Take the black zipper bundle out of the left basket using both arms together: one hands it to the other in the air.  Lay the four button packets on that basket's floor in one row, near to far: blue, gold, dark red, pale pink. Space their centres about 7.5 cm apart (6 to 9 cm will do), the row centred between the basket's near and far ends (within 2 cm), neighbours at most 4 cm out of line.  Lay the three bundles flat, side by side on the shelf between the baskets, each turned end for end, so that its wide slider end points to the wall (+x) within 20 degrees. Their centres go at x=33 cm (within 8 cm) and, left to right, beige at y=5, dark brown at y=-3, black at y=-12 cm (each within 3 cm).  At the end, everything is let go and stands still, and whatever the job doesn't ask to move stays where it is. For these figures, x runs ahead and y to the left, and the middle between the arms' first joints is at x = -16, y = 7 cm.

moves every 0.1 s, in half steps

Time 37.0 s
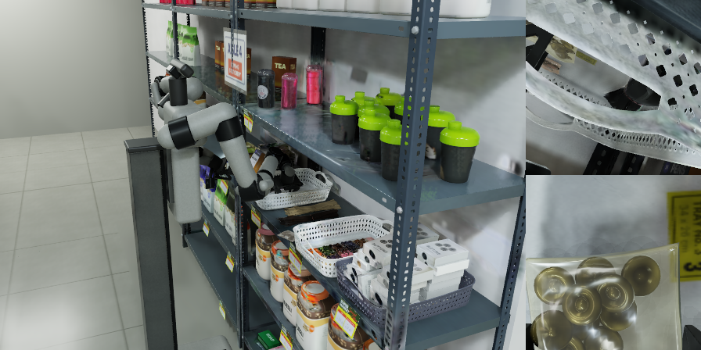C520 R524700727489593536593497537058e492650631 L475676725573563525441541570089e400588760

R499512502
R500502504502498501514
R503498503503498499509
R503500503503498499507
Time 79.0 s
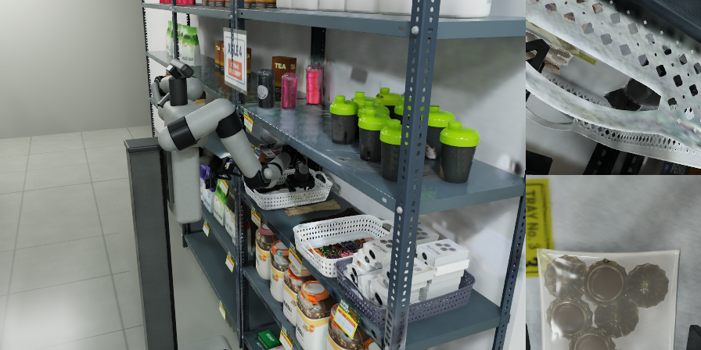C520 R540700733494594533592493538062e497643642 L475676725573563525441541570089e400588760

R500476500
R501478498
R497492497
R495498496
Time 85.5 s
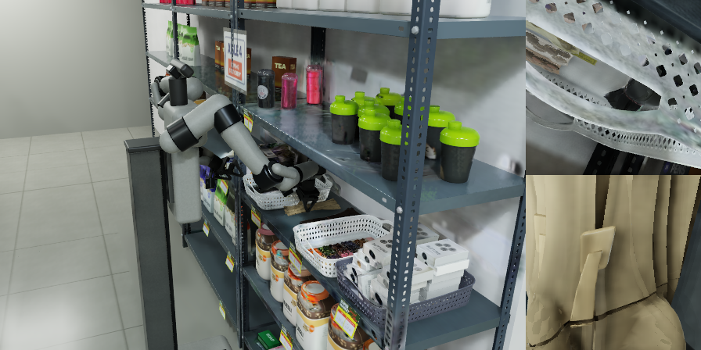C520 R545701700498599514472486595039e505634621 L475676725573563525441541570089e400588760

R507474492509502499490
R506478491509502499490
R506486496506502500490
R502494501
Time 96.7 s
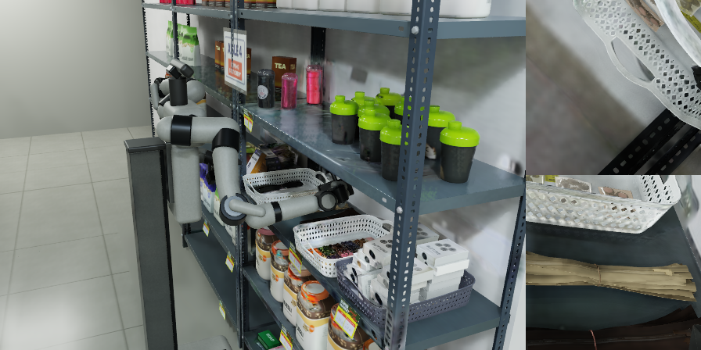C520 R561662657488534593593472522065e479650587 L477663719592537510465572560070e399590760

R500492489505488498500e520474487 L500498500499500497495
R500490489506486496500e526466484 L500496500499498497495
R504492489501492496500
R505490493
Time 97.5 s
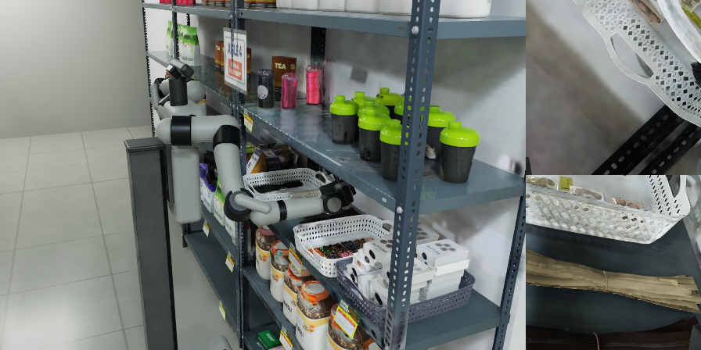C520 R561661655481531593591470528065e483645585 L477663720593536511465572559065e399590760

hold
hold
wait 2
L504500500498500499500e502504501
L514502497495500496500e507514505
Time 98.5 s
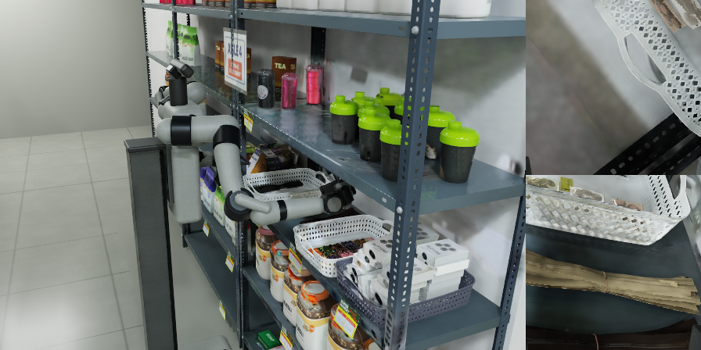C520 R561660655481531593591469528065e483645585 L488664719595530511468580551065e404601762

L573508484471488486500e533584502
L580504482467484485500e534594496
L585502480463482485500e535602488
L586502484456478485500e533608476
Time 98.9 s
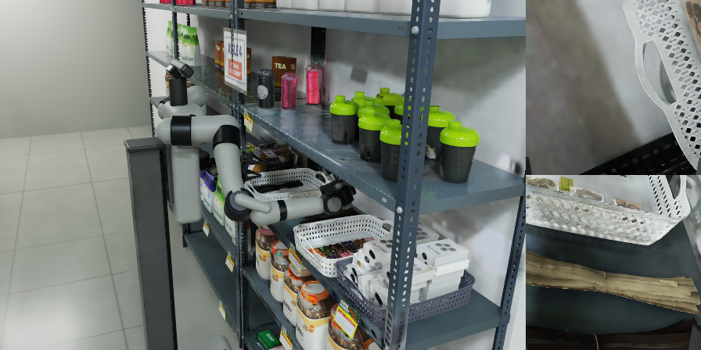C520 R561660655481531593591469528065e483645585 L505664717596523517473593527065e411619760

L586498493453472484500e529612464
L582496500449468487500e527612453
L575500512447466488500e523610442
L564504523442462488500e517604434
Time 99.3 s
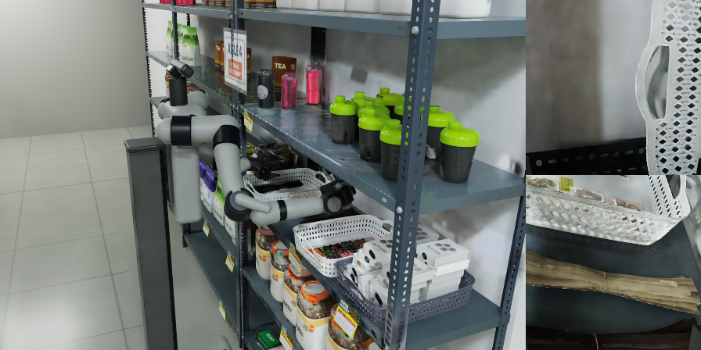C520 R561660655481531593591469528065e483645585 L522663721592521533482598488065e416641751

L553510536442458490500e515598424
L539520543441458492500e510590416
L524530554440456494500e507580412
L507544559441456496500e503568411
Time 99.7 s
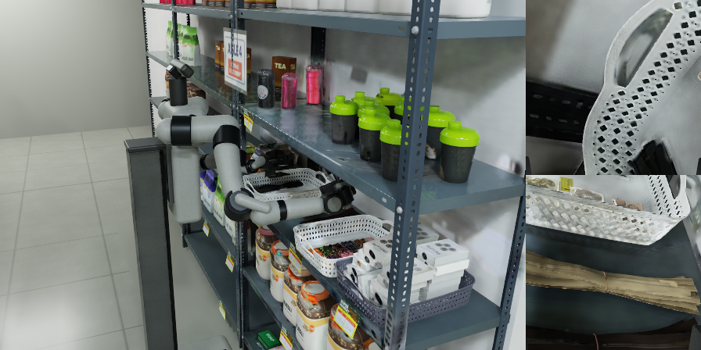C520 R561660655481531593591469528065e483645585 L530667733580533550499584446065e418658735

L494550560443456497500e503558411
L481558559445456498500e502548413
L471562553449460499500e501538416
L463564544452464501500e500530425
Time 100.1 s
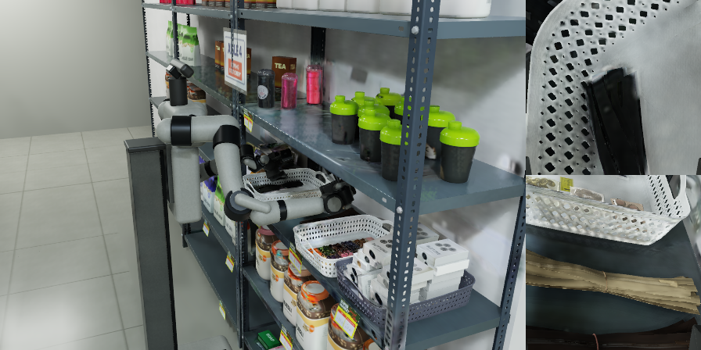C520 R561660655481531593591469528065e483645585 L525678746564552557521560423065e418668719

L460562536457466500500e499522433
L462556526464470499500e499516442
L465546518472476500500e499512452
L471536512480484501500e499508465
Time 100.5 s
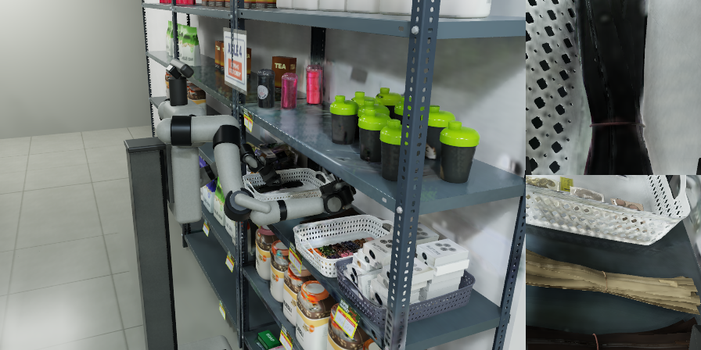C520 R561660655481531593591469528065e483645585 L517689752552565555537541417065e418671708

L485520505487492499500e499504480
L496508499494498500500e500502494
hold
hold
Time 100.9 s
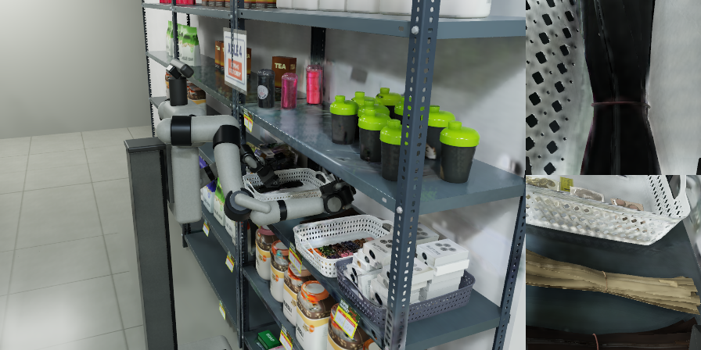C520 R561660655481531593591469528065e483645585 L516691753551567554539538416065e418672706

L503498497
L503498497
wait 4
L491518501488496504500
L480536501474494507500
L489536506470494505500
L502530507471496504500
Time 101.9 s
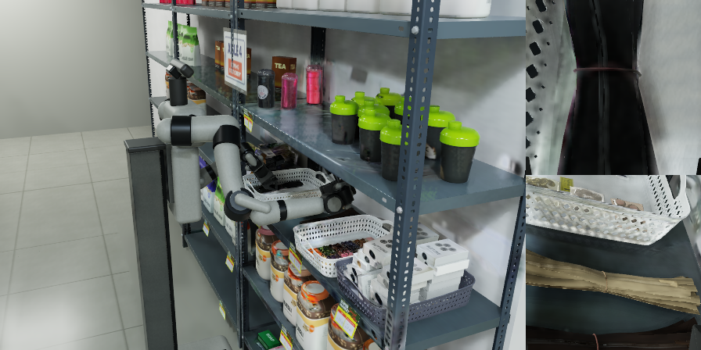C520 R561660655481531593591469528065e483645585 L513697753547578543541524412065e420672705

L507522505480496503500
L510510508487498499500
L506512500486500497491
L498516506486498497491
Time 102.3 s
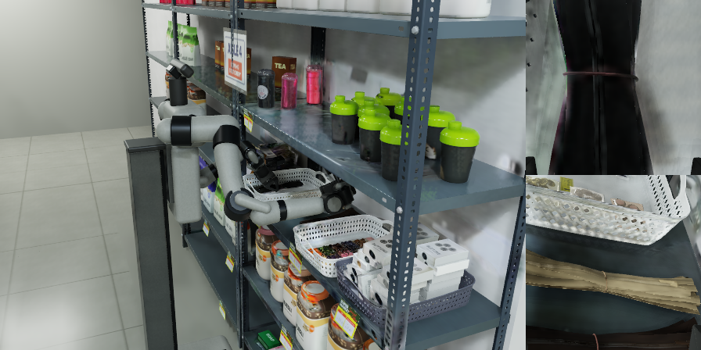C520 R561660655481531593591469528065e483645585 L514699754548581534542513410058e423672705

L499514502489500496493
L499512502493500497500
L499508502496500499460
L500506500497500501460
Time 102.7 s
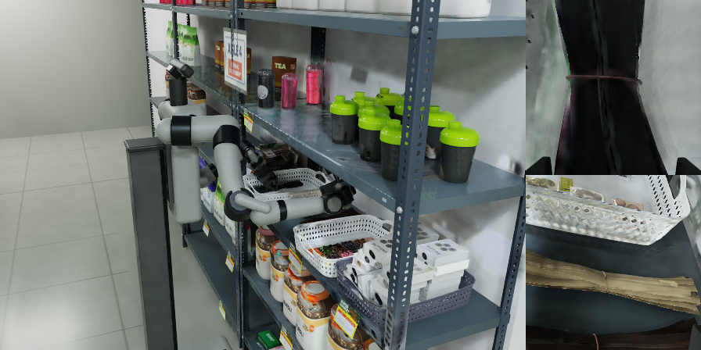C520 R561660655481531593591469528065e483645585 L515699754550581530542508410048e423672705

L500506500499500502460
L500506500500500500460
L497508501499500502460
L499500502
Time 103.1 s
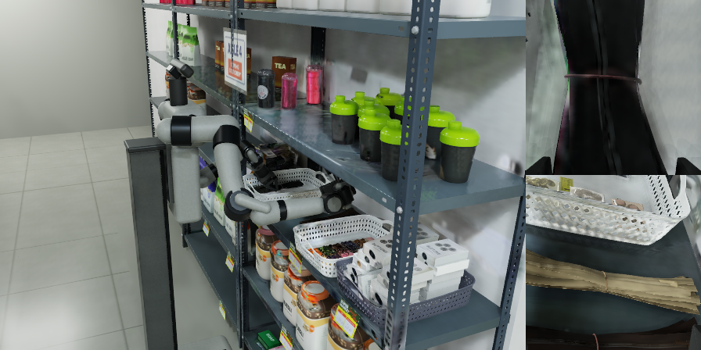C520 R561660655481531593591469528065e483645585 L515700754549582530542508410048e423672705

L499496502
L498494499
L500492500
L502488501503500499460
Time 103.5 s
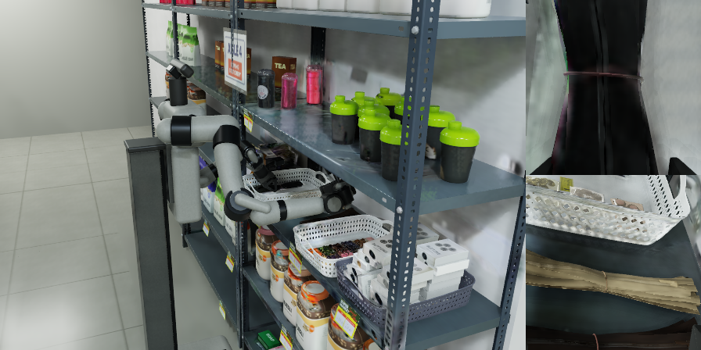C520 R561660655481531593591469528065e483645585 L514701754548583529542508410043e423672705

L504482501503500497460
L509476499506500496460
L510474497510502497460
L509474499510500495490
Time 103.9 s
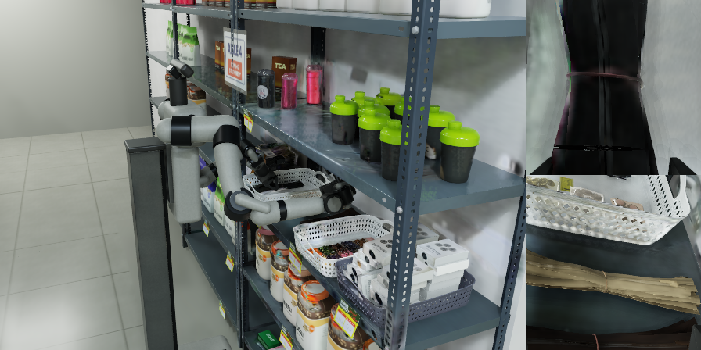C520 R561660655481531593591469528065e483645585 L515698752550581530541508409043e423672705

L509476506510500495490
L504486506505500498490
L501490503
L500490504
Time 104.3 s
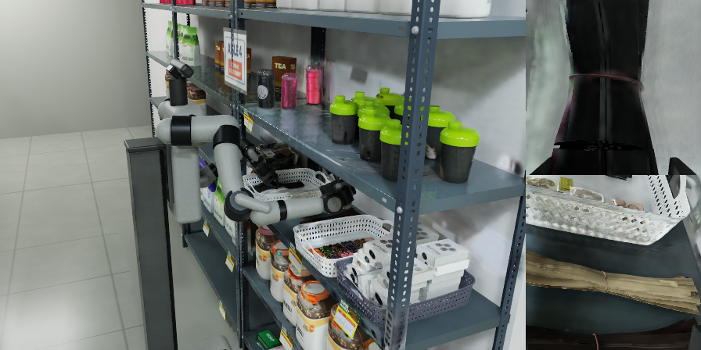C520 R561660655481531593591469528065e483645585 L516696752551580532541510410043e423672705

L502490505
L502492505
L500492504
L501494503
L501496503
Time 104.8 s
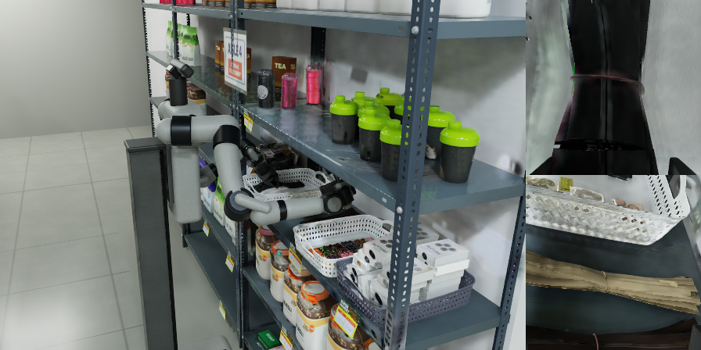C520 R561660655481531593591469528065e483645585 L516695753551579533542510410043e424672705

hold
hold
hold
hold
L518476492516504493490
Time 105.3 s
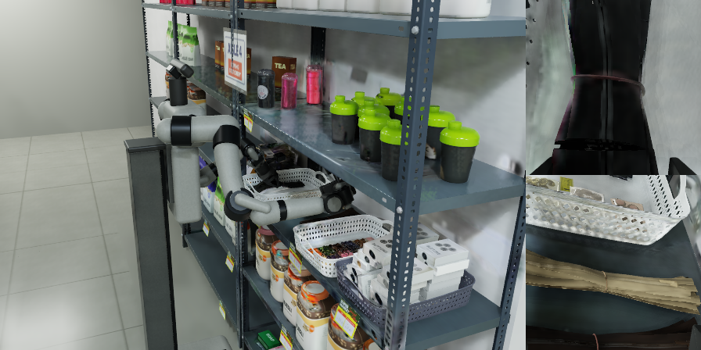C520 R561660655481531593591469528065e483645585 L516695753551579533542511410043e424672705

L536452484529510486490
L543444478531516482490
L536452484532516485490
L534456483532518485490
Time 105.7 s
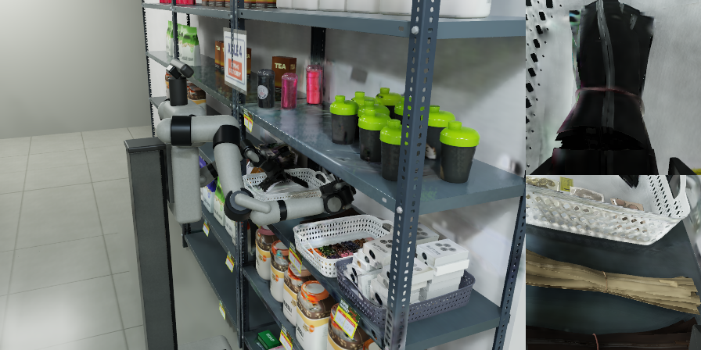C520 R561660655481531593591469528065e483645585 L526684749565562544534528410043e421671708

L535456482530520484490
L531454482529518481490
L530452479530518479490
L524454477528516477490
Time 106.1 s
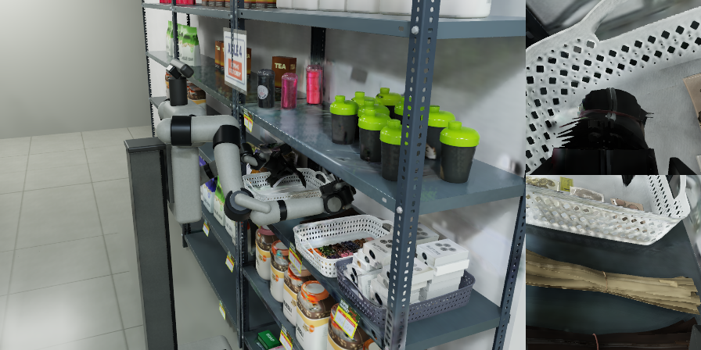C520 R561660655481531593591469528065e483645585 L533673744578542546528542414043e417670712

L520456478527514476490e475502488
L517458474525512475490e476504478
L514470469520514476490
L516470470522516476490
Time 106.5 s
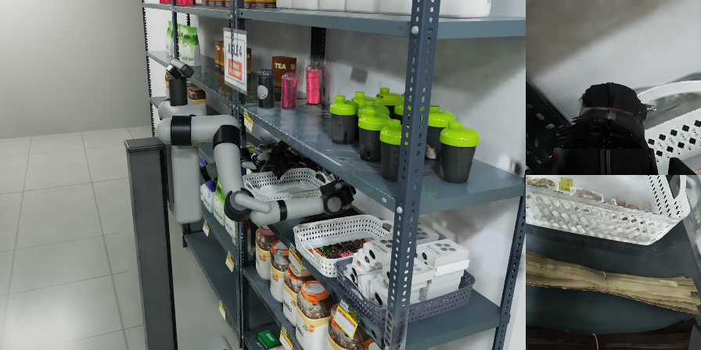C520 R561660655481531593591469528065e483645585 L537661739589516543529552420043e413670712

L514474471524516482490
L511486466523522490490e483498504
L512492459523528496490e482496508
L507504460523530502490
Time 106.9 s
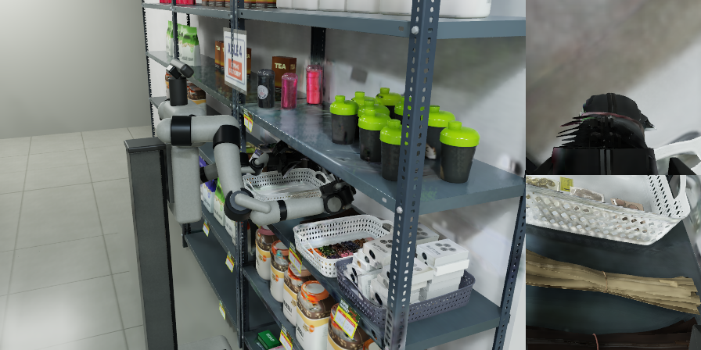C520 R561660655481531593591469528065e483645585 L540656732596502529522563426043e410669715

L505506459524532505490
L506504457525532508490
L508496458526532506490
L510494459524534505490
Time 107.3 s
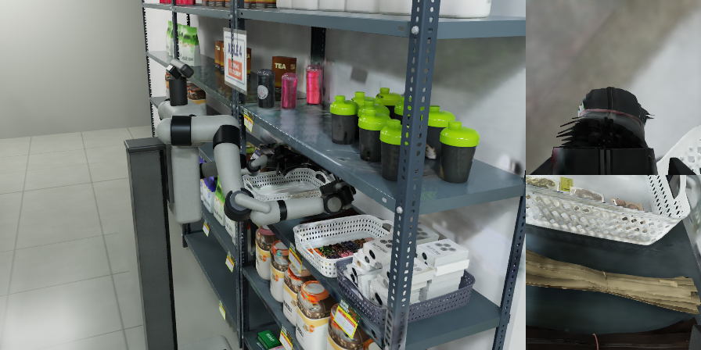C520 R561660655481531593591469528065e483645585 L541657723600503507503575434043e408666724

L510494459524534505490
L509496461525532503490
L508496458525532503490
L507502460525532508490
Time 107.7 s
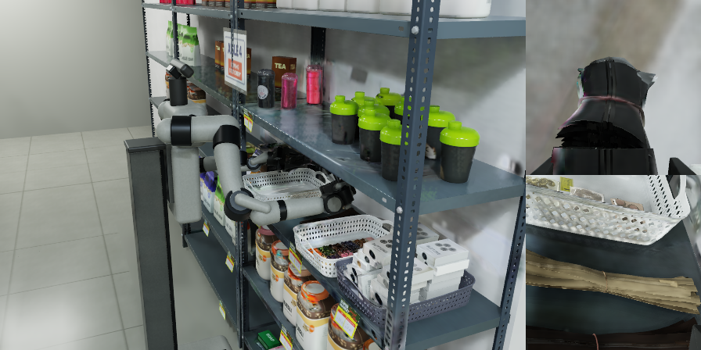C520 R561660655481531593591469528065e483645585 L543654714599505485488585449043e409661734

L508500458526534506490e523462556
L511502457518532509490e528464550
L512508458511530515490
L514510454501528520490
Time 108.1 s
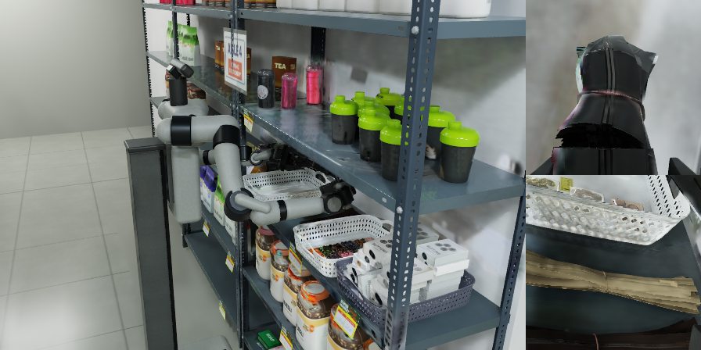C520 R561660655481531593591469528065e483645585 L545654706593513467474589463043e414655742

L515514452492524525490
L515516450486522529490
L517512446484522530490
L520512450486522531490
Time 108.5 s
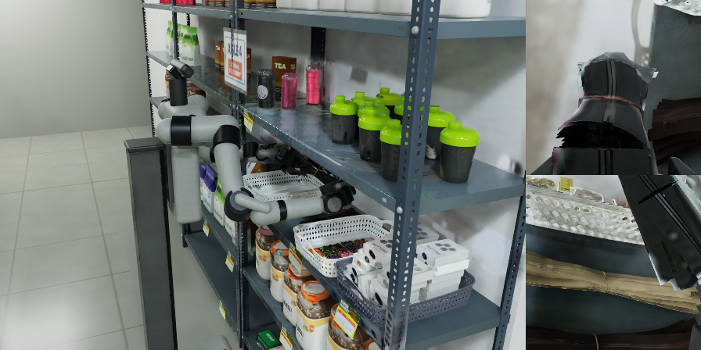C520 R561660655481531593591469528065e483645585 L547658694580529448448577463043e422653743

L521512448484522530490e555490498
L520508450485520528490
L517506457488518525490
L512502468491514518490
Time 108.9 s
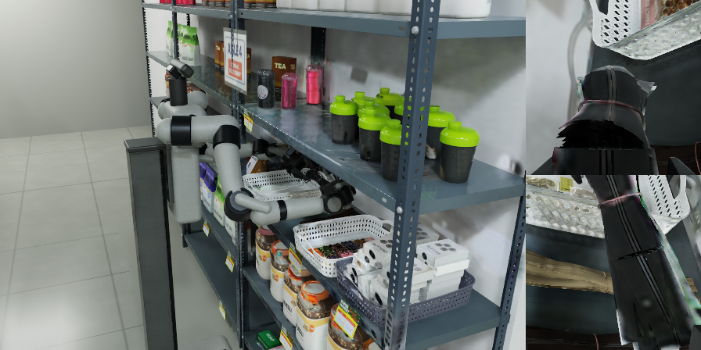C520 R561660655481531593591469528065e483645585 L550661686567538436431563465042e431652743

L510504474492510514490
L508508475492510514490
L506506474492510514490
L505502481494508510490
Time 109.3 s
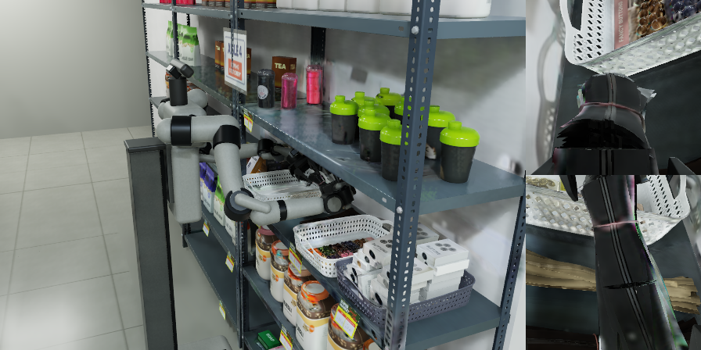C520 R561660655481531593591469528065e483645585 L552662681558541430423554467042e437651741

L505502483494506509490
L503504488495504507490
L501504486495506507490
L502504484494506509490
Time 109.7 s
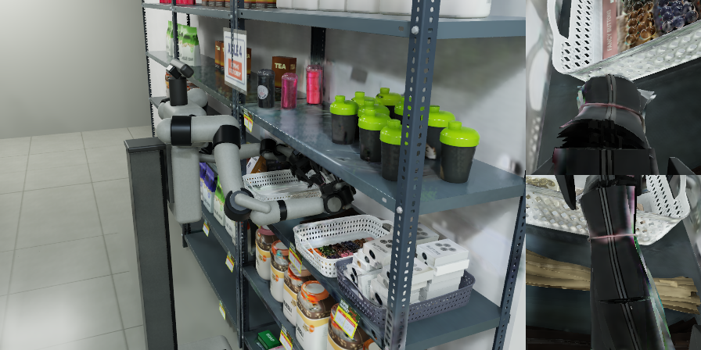C520 R561660655481531593591469528065e483645585 L553663679554542427419550468042e439651740

L504502484494506509490
L502500490496504505490
L501500496
hold
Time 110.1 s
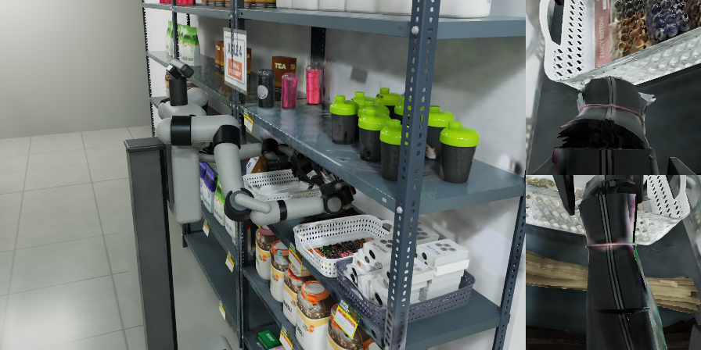C520 R561660655481531593591469528065e483645585 L553663678552542426418548469042e440651739

hold
hold
hold
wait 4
R497510525499498487500
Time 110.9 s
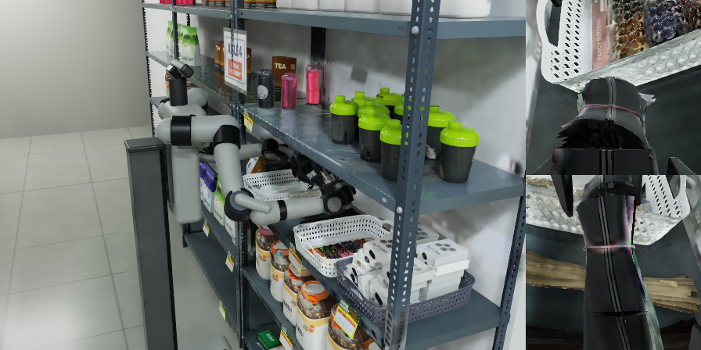C520 R561661655481532593590468529065e483646585 L553663677552542425417547469042e441651739

R497518546496498477500
R497512542500498483500
R498504533501498487500e509490499
R503504531499500487500e512486496
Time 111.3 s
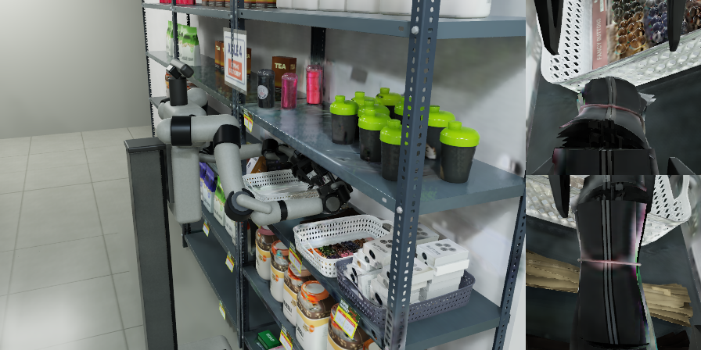C520 R560664663483535592586459531065e484646587 L553663677552542425417547469042e441651739

R502508529499500487500
R502504518499500491500
R499502519
R499502519
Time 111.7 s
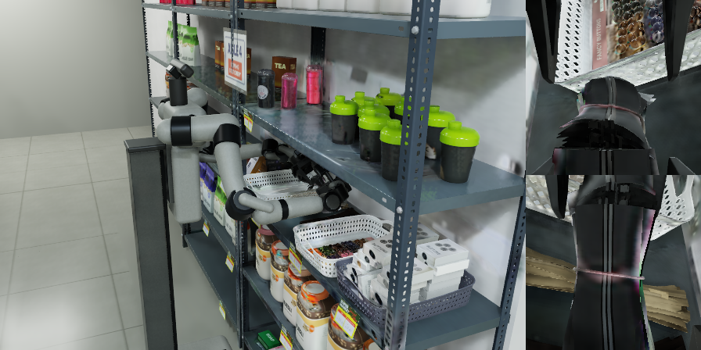C520 R560666666484537592583455532065e484646588 L553663677552542425417547469042e441651739

R499502519
R500504517
R500500515501500496500
R500500515
